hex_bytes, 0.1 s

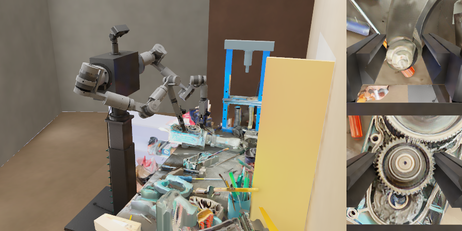R 70 780 1912, 32 94 10, 9 7 -99, 57. L 211 825 2018, 0 100 0, -38 0 -93, 37. Camera 925, 0 34 94, 100 0 0

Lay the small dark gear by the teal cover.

80D8027E0800800800C63800800800800800800FFF
